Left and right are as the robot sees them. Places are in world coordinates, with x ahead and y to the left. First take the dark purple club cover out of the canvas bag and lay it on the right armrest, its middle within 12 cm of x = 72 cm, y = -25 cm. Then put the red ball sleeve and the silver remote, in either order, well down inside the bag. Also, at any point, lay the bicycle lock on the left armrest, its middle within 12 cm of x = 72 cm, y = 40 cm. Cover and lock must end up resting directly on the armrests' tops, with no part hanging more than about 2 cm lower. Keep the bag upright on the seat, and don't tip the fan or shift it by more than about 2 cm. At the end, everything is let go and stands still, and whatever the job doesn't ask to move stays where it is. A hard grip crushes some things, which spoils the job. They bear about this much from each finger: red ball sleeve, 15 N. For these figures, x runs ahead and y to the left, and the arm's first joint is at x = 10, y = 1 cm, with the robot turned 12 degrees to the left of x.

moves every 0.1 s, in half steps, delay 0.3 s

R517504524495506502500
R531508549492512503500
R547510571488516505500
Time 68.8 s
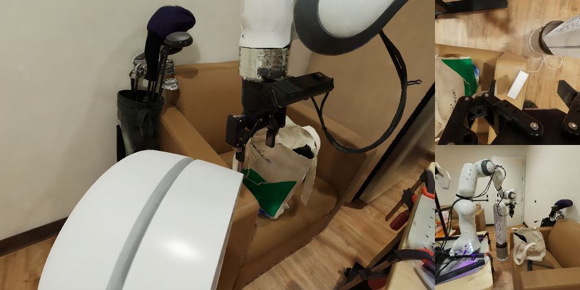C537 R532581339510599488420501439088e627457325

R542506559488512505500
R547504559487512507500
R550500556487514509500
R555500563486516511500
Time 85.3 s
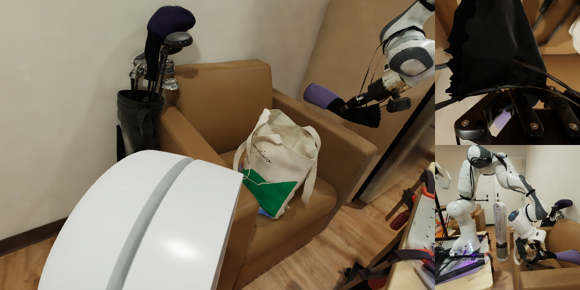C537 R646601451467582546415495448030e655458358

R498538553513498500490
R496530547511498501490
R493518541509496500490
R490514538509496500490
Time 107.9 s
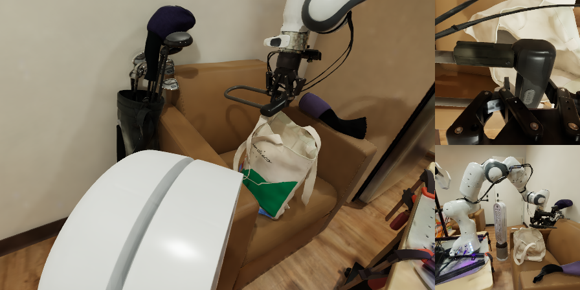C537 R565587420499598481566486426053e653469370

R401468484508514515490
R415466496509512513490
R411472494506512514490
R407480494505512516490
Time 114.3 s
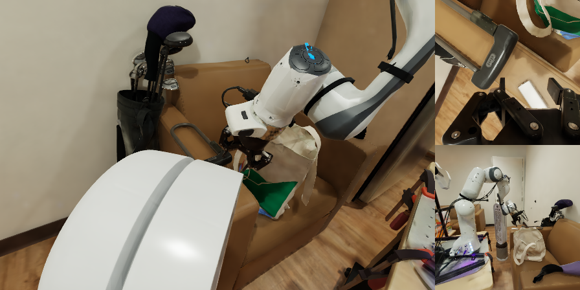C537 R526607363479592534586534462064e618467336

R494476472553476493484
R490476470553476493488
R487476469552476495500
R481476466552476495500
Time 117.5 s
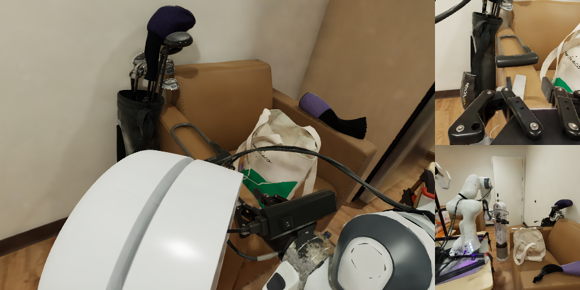C537 R529602331461527588591500541048e606478295

R504496502
R504496502
R504496502
R504496502
R504496502
R504496502
R504496502
R504496502
R504498502
R505498503
R505500503
R504500502
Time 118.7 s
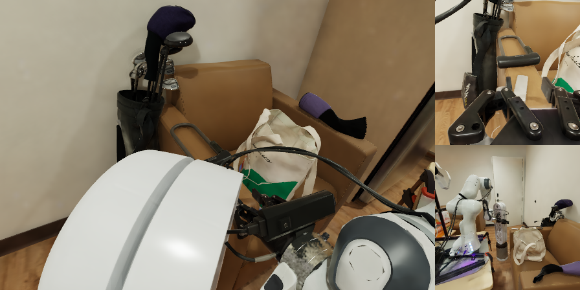C537 R528602330461526588591501541048e606479295

hold
hold
hold
hold
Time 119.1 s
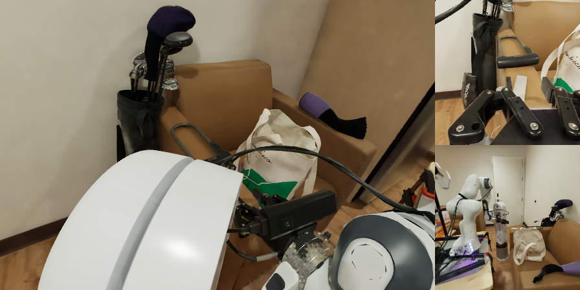C537 R529602331461526588591501541048e606478295

R494528513498496499500
R488554528498494499500
R487562531498494499500
R483582538498494499500
R478586536498494499500
R473582531498494499500
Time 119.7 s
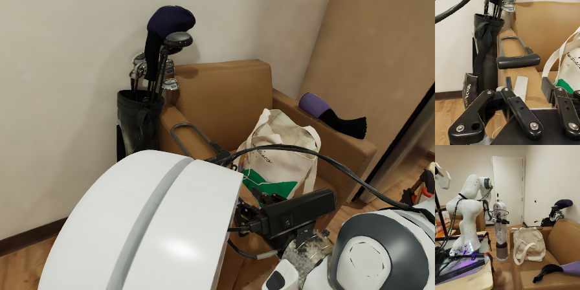C537 R528603332459526587591501542048e606479295

R469576527
R468568524
R468560520
R470554516
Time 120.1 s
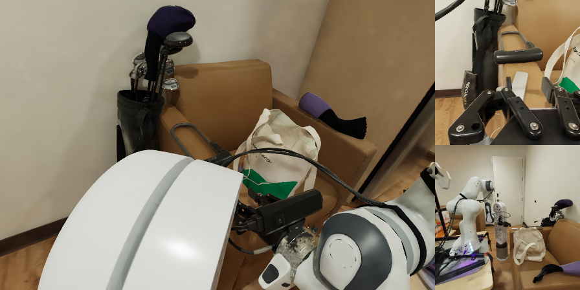C537 R528611338456526586589500545048e602484297

R475546510
R476542508
R478538509
R478538509
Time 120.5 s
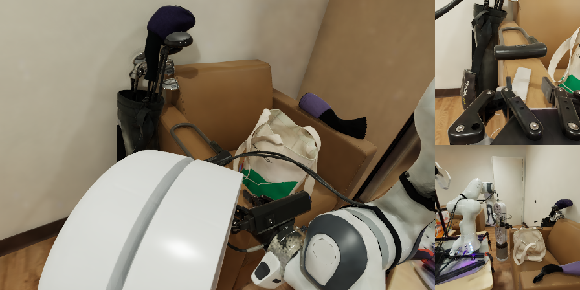C537 R526616342456525586589500545048e599489298

R479540512
R479540512
R480536508
R482532504
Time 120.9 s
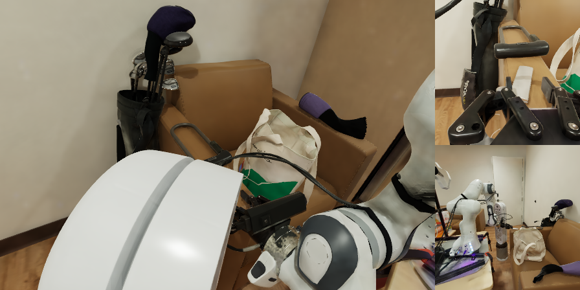C537 R525618343456525586589501545048e598491298

R484528501
R485526499
R487522500
R491516500
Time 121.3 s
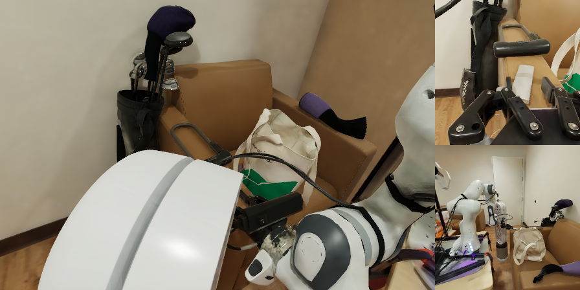C537 R524620344456526586589501545048e597493298

R496508500
hold
hold
hold
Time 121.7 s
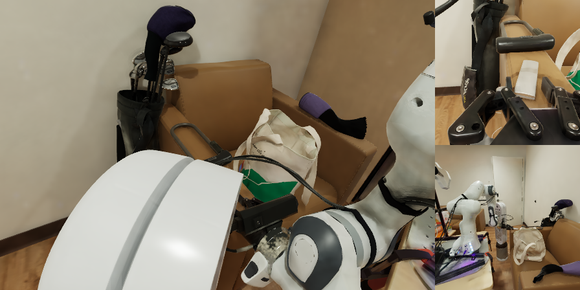C537 R522623345456526586589501545048e596495298

hold
R503502499499500497462
R503502499499500497462
R501502498499500497466
R502502496499500497475
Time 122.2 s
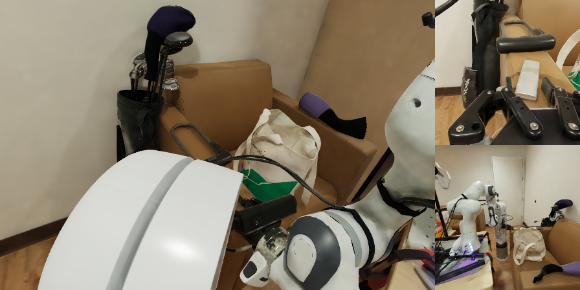C537 R522623345456526586589501545046e596495298

R502502496499500497480
R502502496499500497480
R502502496499500497480
R502502496
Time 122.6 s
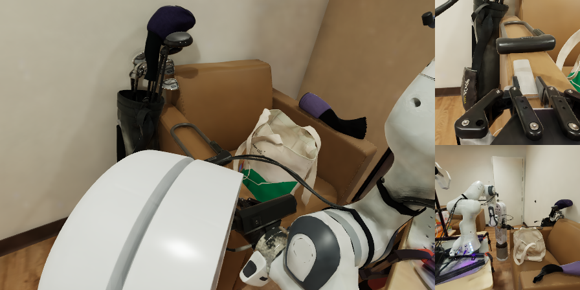C537 R522623345456526586589501545030e596495298

R502502496
R502502496
R502502496
R502502496
R502502496
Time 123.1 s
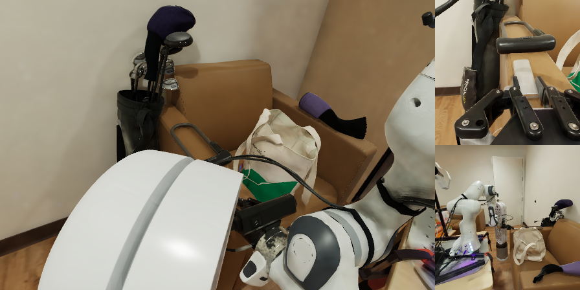C537 R522623345456526586589500546030e596495299

R502502496
R504502497
R502502496
R504502497
R504502497
R504502497
R507472499
R511444501496504498490
R523406516494510499490
R538368532492516498490
R559348561490522497490
R555376555492518498490
R569380568490522497490
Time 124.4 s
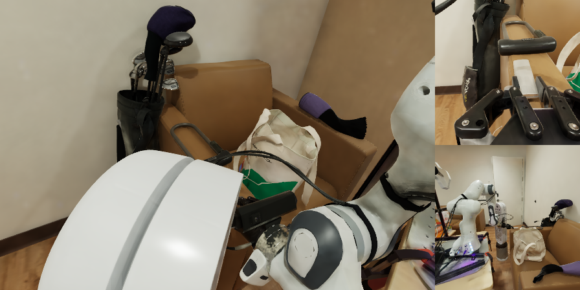C537 R521619344457528586589501545030e598491299

R583390584488526496490
R595390601488530496490
R576412580490522497490
R572424574492520498490
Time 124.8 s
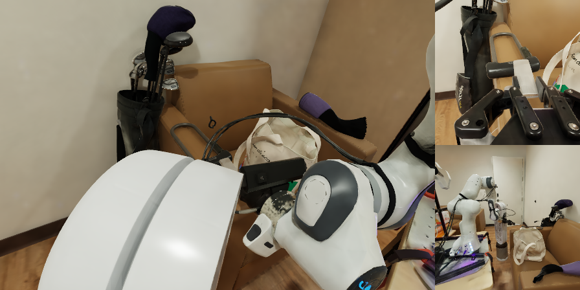C537 R526604352465534587593503537030e605477305

R572436567492520498490
R574438571492522498490
R563448558494518499490
R563448563494518499490
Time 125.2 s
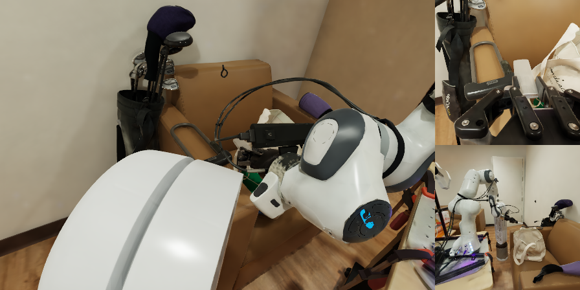C537 R533594364474539588596503527030e613467311

R565448566494520499490
R566450569494520499490
R569450577493520501490
R572452580492522503490
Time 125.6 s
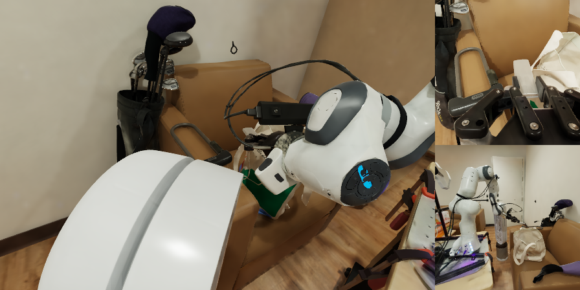C537 R540589373481543588598504519030e618462315

R563460563493518501490
R563462563493518501490
R565464566493518501490
R556470553496516500490
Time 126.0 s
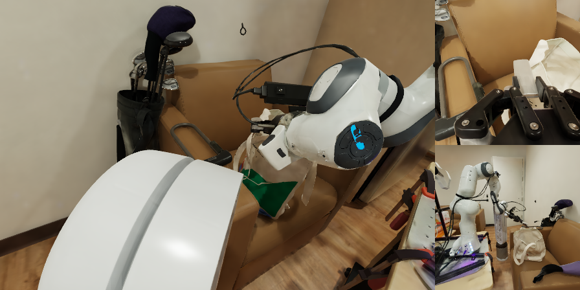C537 R546585384488546588599506511030e623459318

R559472561495516502490
R561476566493518501490
R555478552495516502490
R559480561495516502490
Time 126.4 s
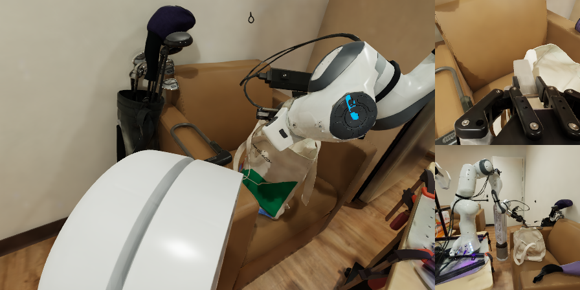C537 R551583394493549587600507505030e626457322

R558482567494516504490
R553482555495514502490
R555486565494514504490
R554488572494516504490
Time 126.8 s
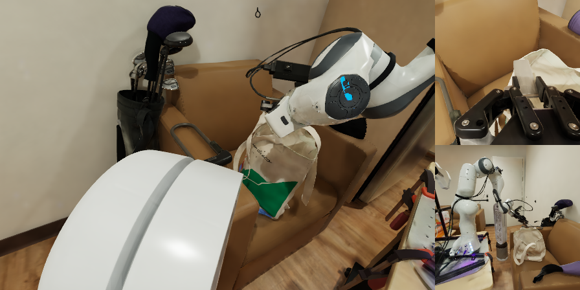C537 R557582402497552585600508498030e628456325

R547488563496514504490
R545492572496514504490
R544496578496514504490
R537498570498512504490
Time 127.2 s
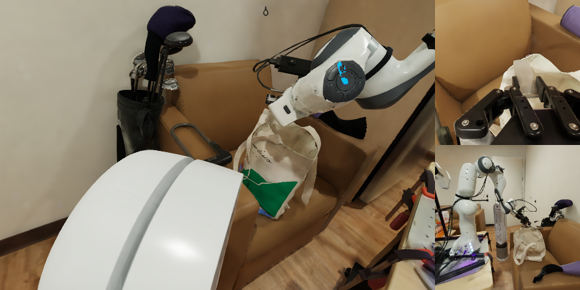C537 R563583411502556583599510491030e630456328

R538506577496512503490
R538516581496510504490
R530514566498508504490
R532518574498508504490
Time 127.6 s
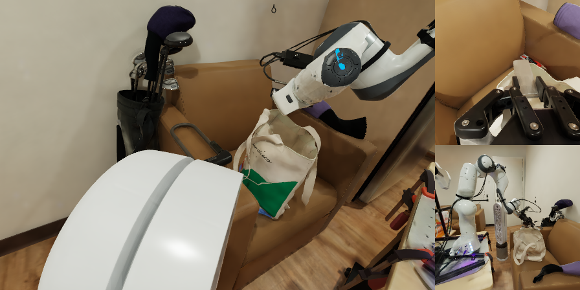C537 R569584421505560580598512485030e631456332

R533522577497510505490
R526516564497508505490
R529522572497510505490
R530528578496510507490
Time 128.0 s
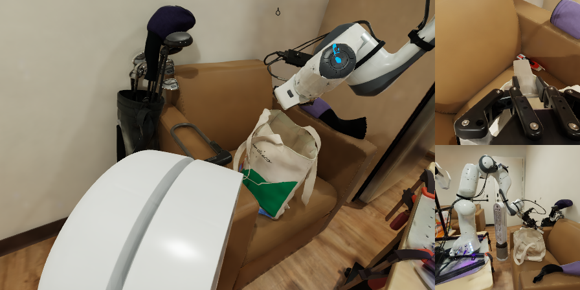C537 R574587429506563577597514481030e630458336

R524522563497508505490
R528530570497508505490
R530536575495508506490
R523528565497506505490
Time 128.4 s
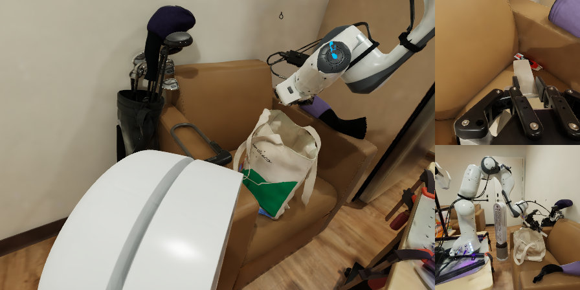C537 R578591438507566574596515477030e629461342

R527536572495506506490
R528540574495506506490
R523534565496504504490
R525542571493504505490
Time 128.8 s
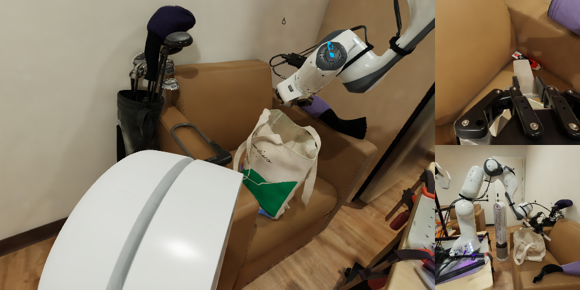C537 R582596446507570571595517473030e628465348

R526550573491502504490
R527552576491502504490
R530560578488500505490
R530566580487498504490
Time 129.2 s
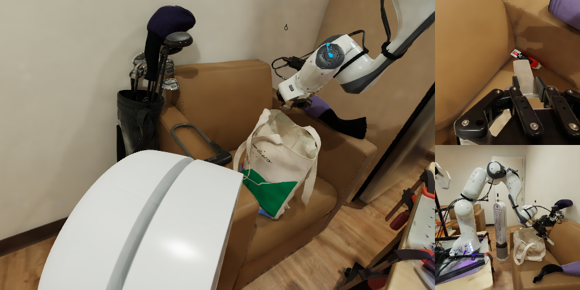C537 R586602453505574567594519471030e627470354

R528572579487498504490
R520556563489498504490
R515562559489496504490
R513566558487492503490
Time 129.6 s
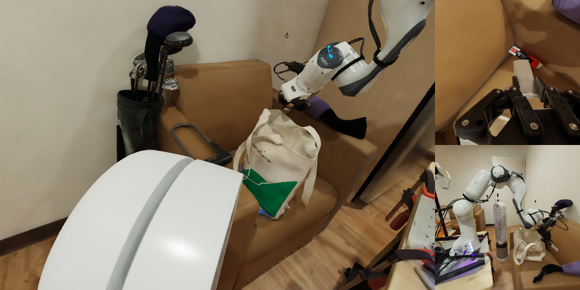C537 R591611462502579561594520471030e628477363

R514572561487490503490
R521582562487486503490
R522590558487484503490
R519576547490488502490
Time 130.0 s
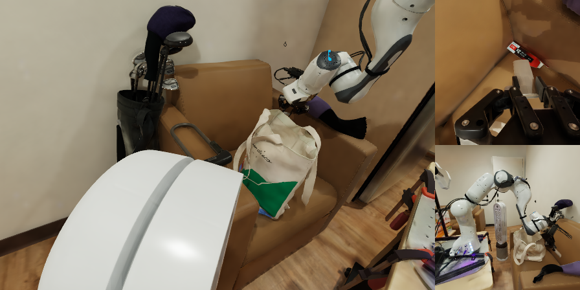C537 R594619469498583555594520473030e631486372

R514580543491486500490
R510582538492482498490
R504566531494486499490
R506568528496486498490
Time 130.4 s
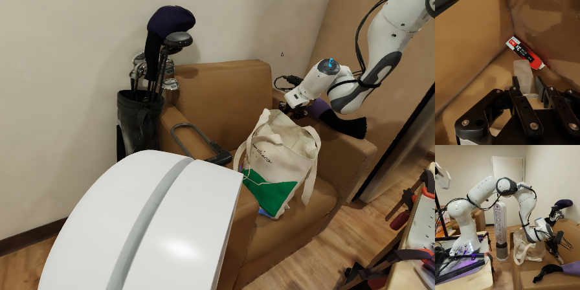C537 R597631476493587549596520480030e639496382

R508566524497488496490
R505564521497488496490
R504556515497490496490
R504550513497494496490
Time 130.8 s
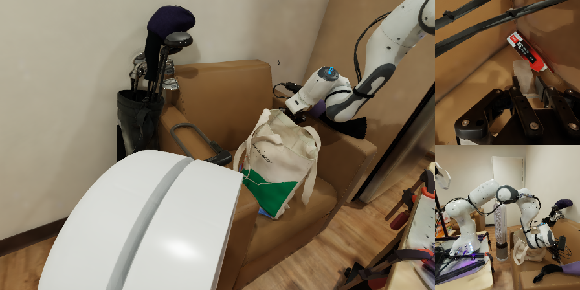C537 R599640479488588545597519488030e646505388

R505544512499496497490
R504538511500498496490
R504536509500498496490
R504534506
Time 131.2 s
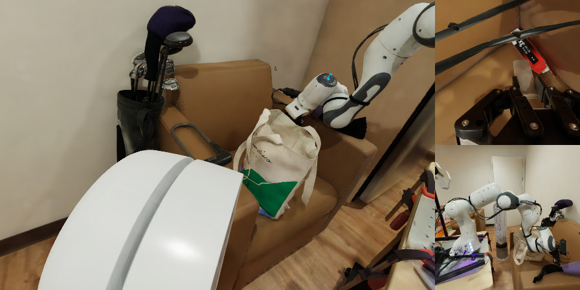C537 R599646480486589544598519494030e649512390

R504534506497498496490
R504532504497498496490
R506528505
R509524504
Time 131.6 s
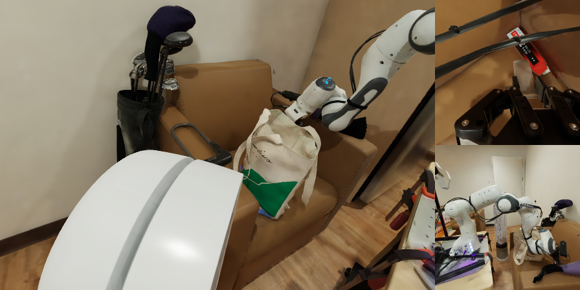C537 R599650481485589544598518496030e650516391

R507518504
R505516503
R504514500
R507514499
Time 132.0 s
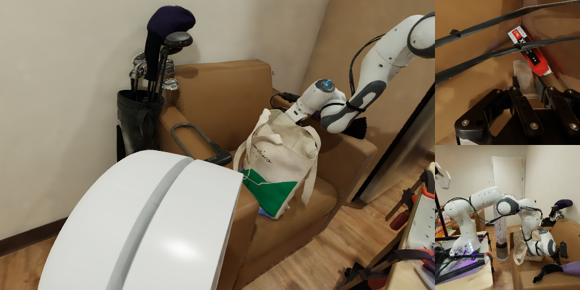C537 R599652482484589543598519498030e651518391

R507514499
R507510499
R504506500
R504500502
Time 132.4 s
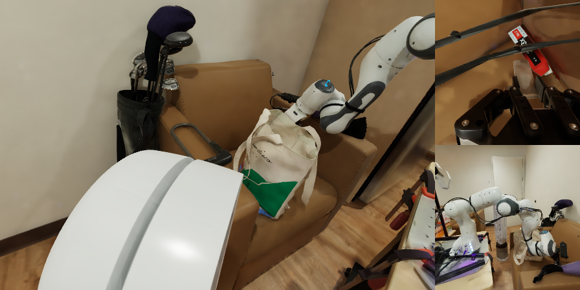C537 R599653482484589543598519498030e651519391

hold
hold
hold
hold
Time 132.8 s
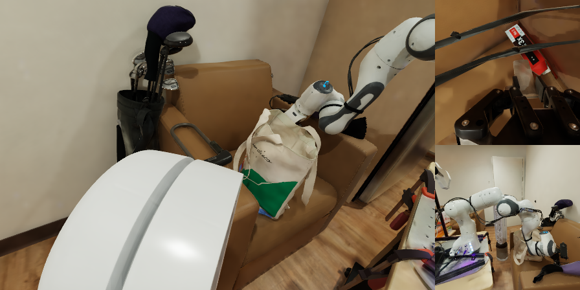C537 R599654482486589543599517497030e651520391

hold
R494518499500492500490
R489536499500486500490
R488552501500484500490
R489564504503486499490
R493568505503490499490
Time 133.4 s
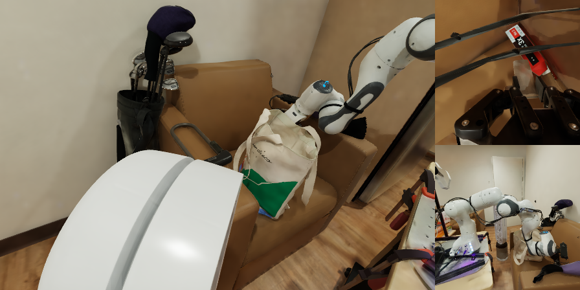C537 R599654482486589542599516498030e651521391

R492566507505492498490
R493558510507494495490
R496550512508494493490
R501534516508496488490
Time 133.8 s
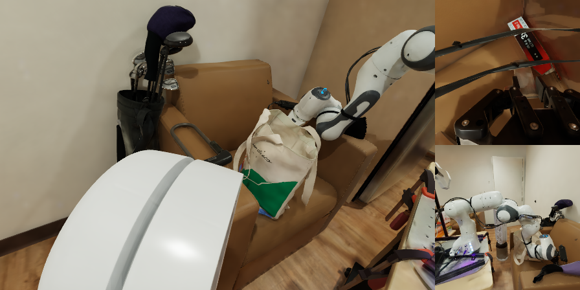C537 R599662481484590541599515505030e652528392

R506522519508498484490
R511510519508498484490
R513504520507498486490
R509502513507498490490
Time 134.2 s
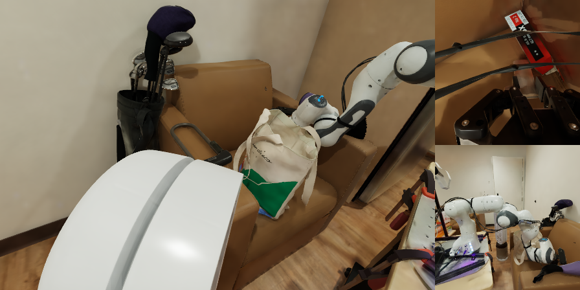C537 R600669481487590542599512506030e652535391

R510502512505498489490
R513504509505498489490
R510504507505498489490
R516504508506498487490
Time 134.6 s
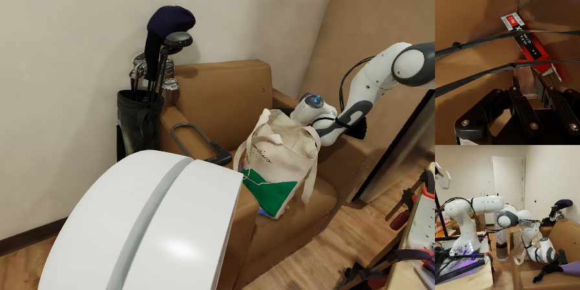C537 R602670484492590544600506507030e650536390

R521502511505498485490
R523502512504498487490
R521502511505500489490
R523500512504500491490
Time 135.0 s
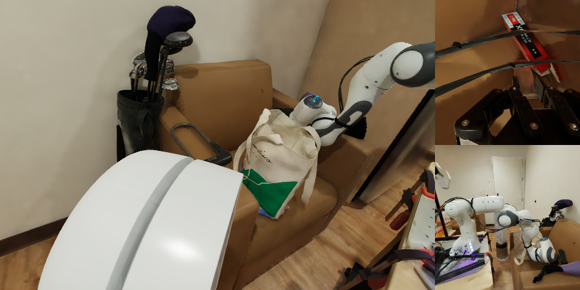C537 R602670484494589544600503508030e649536390

R521500511504500491490
R521500511504500491490
R521500511504500491490
R521500511504500493490
R521500511504502493490
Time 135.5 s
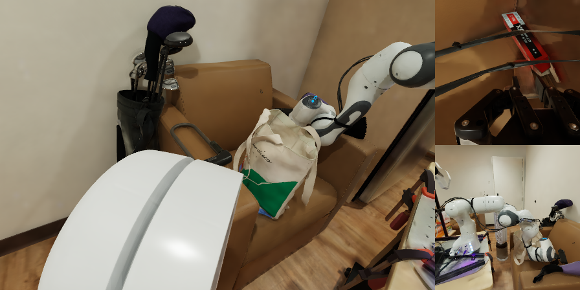C537 R602671484495589544600501508030e648536390

R521500511504502493490
R526500506502500492490
R529498501501500489490
R531498496499496488490
R536498491498494486490
R538496486497490483490
R541496480496488480490
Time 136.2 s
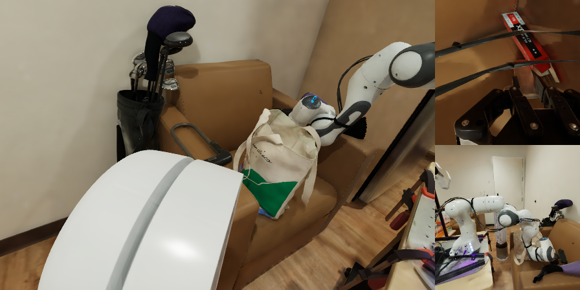C537 R602671484496589545600500509030e648536390

R546496476496486478490
R547494472496482476490
R549494469496478473490
R543490468496476473490
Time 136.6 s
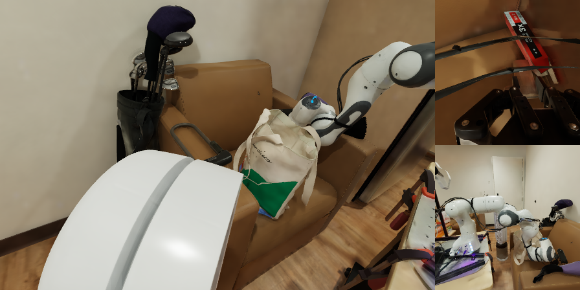C537 R603671483496589544599497515030e648536390

R544488470496474471490
R545486473496474471490
R547486474496476471490
R547484477497478474490
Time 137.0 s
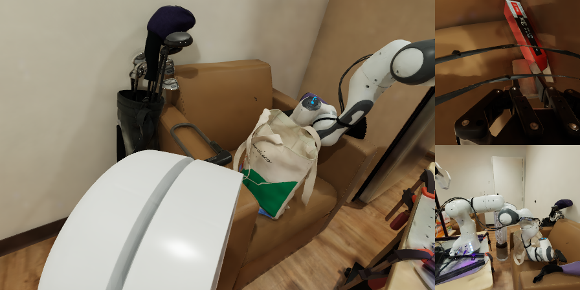C537 R606672481500590543596488526030e648534390

R548484479496482476490
R547482481495484475490
R541472480491482478490
R534462481487480482490
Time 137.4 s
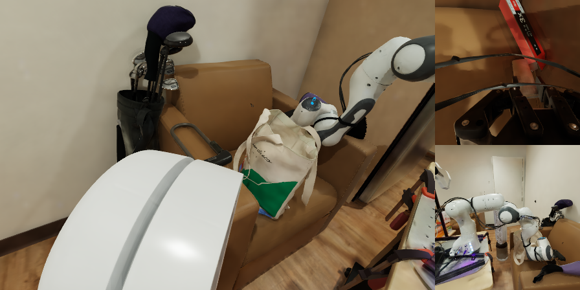C537 R608672478503591542590479538030e647532390

R523450480484480492490
R512440477483482503490
R496436471483494516490
R485434463484506523490
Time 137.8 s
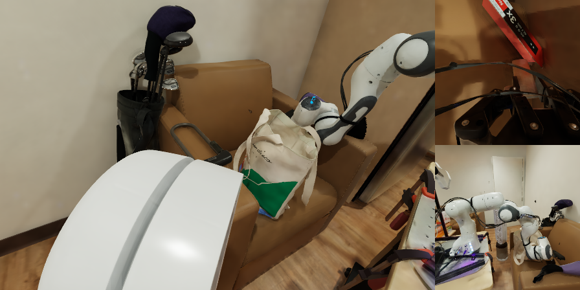C537 R612671477508591540584472547030e648528391

R474438462486516529490
R470442462488524532490
R465446467491528531490
R466448470493534532490
